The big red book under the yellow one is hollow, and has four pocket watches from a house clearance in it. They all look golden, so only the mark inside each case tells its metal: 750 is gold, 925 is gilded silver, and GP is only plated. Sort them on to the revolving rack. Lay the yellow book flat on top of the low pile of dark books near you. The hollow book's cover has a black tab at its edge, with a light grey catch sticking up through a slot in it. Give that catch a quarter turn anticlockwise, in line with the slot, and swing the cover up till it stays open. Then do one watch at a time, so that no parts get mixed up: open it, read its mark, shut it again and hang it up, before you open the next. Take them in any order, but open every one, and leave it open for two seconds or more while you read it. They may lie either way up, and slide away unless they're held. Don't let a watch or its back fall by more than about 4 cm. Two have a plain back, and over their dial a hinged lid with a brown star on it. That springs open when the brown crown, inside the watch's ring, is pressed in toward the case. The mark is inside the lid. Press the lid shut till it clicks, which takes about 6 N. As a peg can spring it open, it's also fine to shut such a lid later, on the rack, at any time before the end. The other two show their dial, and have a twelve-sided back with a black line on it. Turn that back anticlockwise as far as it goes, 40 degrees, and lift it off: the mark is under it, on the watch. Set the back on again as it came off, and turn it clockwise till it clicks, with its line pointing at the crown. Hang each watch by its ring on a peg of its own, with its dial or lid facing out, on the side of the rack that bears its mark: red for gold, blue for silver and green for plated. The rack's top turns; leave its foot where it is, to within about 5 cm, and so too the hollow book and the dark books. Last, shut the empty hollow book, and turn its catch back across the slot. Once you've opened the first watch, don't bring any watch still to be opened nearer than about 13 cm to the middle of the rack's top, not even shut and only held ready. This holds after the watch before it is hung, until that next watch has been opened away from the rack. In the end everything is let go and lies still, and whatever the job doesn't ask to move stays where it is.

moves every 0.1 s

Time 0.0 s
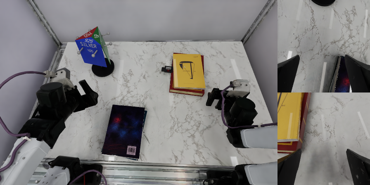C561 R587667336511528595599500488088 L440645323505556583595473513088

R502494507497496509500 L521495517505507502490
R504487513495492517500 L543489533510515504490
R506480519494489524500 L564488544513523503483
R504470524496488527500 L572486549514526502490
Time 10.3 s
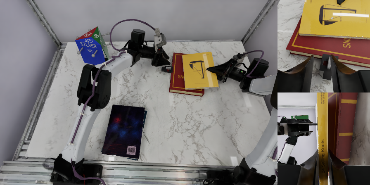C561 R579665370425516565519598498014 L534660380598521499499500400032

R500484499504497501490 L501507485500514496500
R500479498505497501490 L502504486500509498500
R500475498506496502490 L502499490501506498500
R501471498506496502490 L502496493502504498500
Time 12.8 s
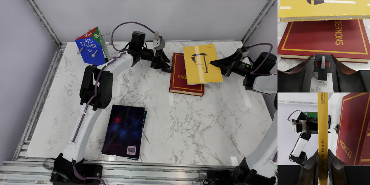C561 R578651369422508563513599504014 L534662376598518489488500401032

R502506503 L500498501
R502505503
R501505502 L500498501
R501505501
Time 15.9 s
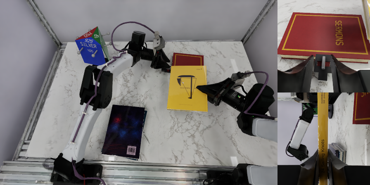C561 R554643330434515573518598496014 L534661376598518489489500401032

R471494488502507502490
R466493485503507502490
R466489488504508503490
R469488490504509503490
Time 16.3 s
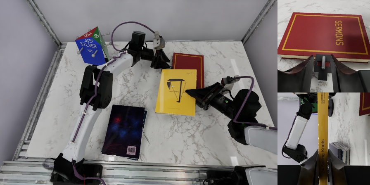C561 R543643326435517574519598495014 L534661376598518489489500401032

R468488488504509503490
R470487488503511503490
R475489489503511503490
R475491486502511504490
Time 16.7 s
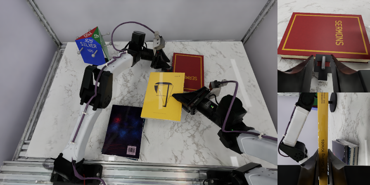C561 R528641320436516575520598496014 L534661376598518489489500401032

R477494485501512504490
R483495488501512504490
R482494484502511505490
R482491483503512506490
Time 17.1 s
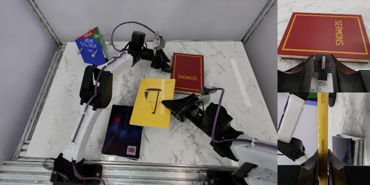C561 R518643314439519577522597493014 L534661376598518489489500401032

R487490487504512506490
R483486484504511508490
R482484486505512510490
R486483490505513511490
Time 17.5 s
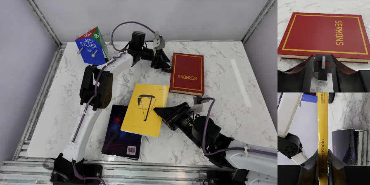C561 R510645306441521578524597492014 L534661376598518489489500401032

R482481485505512512490
R483476483505512514490
R486471488505513515490
R485475484504511514490
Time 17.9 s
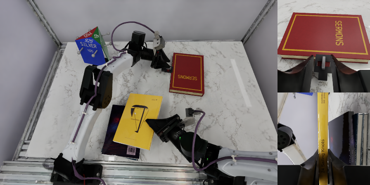C561 R503649297443522579526596492014 L534661376598518489489500401032

R488478487503512514490
R491481489502512513490
R490485491502509514490
R491484497502507516490
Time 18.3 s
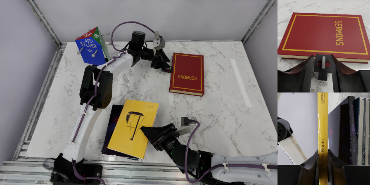C561 R499651291445522581526596492014 L534661376598518489489500401032

R494481503502507516490
R497482504502506515490
R500479504502506515490
R501480504502506514490
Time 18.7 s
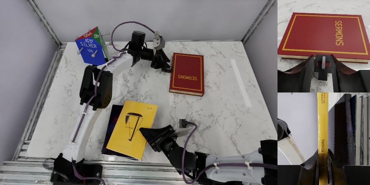C561 R498653291446521581525596492014 L534661376598518489489500401032

R502485503502505512490
R503487503502505511490
R504489503502505510490
R506491503502505509490
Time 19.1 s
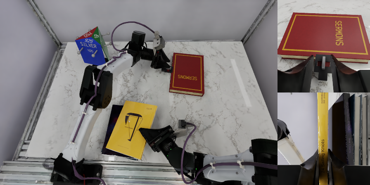C561 R497655291446521582524597492014 L534661376598518489489500401032

R506489502502505510490
R507487502502505510490
R507486502502505509490
R507486502501505509490
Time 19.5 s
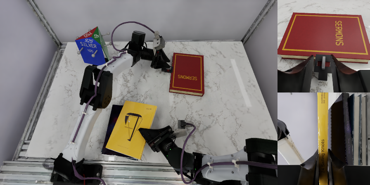C561 R497655291446520582523597492014 L534661376598518489489500401032

R508486502501505509490
R507486502501504509490
R507487502501504508490
R506488502501503507490
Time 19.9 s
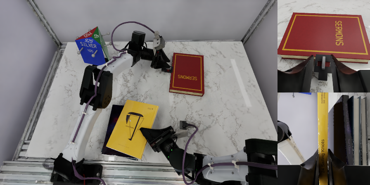C561 R498655291447519583521597491014 L534661376598518489489500401032

R503489501501502506490
R500490500501501505490
R499493500501500503490
R499496499
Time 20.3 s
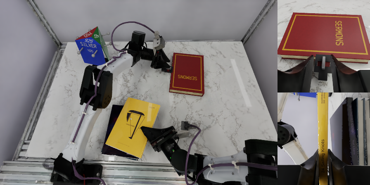C561 R499652292449515585515598492014 L534661376598518489489500401032

hold
hold
hold
hold
hold
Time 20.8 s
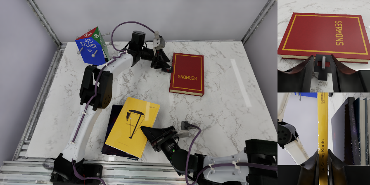C561 R499651292449514585515599492014 L534661376598518489489500401032

R499502499
R499503499
R499503499
R499503499
R502508499
R504513498500499496490
R504517498499499495490
R502519499499499495490
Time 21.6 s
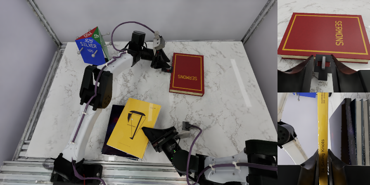C561 R500653291449515585517598492014 L534661376598518489489500401032

R500516499499499497490
R500514499
R499511499
R498508500
